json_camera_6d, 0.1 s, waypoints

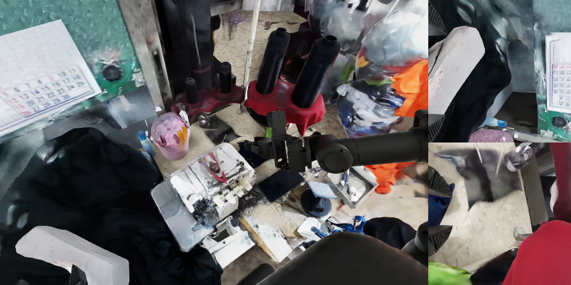R 144 -2 798, -38 -15 91, 91 -25 33, 37. L -339 263 436, -26 -61 75, 96 -22 16, 94. Camera 699, 0 -55 -83
{"right": {"position": [0.144, -0.002, 0.798], "rotation": [-0.182, -0.955, -0.235, 0.909, -0.254, 0.331], "gripper": 0.037}, "left": {"position": [-0.339, 0.263, 0.436], "rotation": [-0.068, -0.763, -0.643, 0.962, -0.220, 0.159], "gripper": 0.094}}

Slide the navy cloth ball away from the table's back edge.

{"right": {"position": [0.145, -0.002, 0.797], "rotation": [-0.183, -0.954, -0.237, 0.907, -0.256, 0.334], "gripper": 0.036}, "left": {"position": [-0.339, 0.263, 0.436], "rotation": [-0.068, -0.763, -0.643, 0.962, -0.220, 0.159], "gripper": 0.094}}
